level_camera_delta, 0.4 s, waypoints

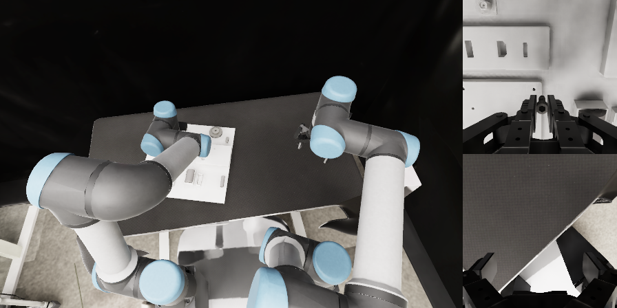R 251 779 469, 1 100 -1, 80 -1 -60, 85. L -255 1022 587, -3 99 -14, 99 1 -13, 11. Camera 1085, -2 86 51, 100 2 0

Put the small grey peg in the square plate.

L474504479496500501489
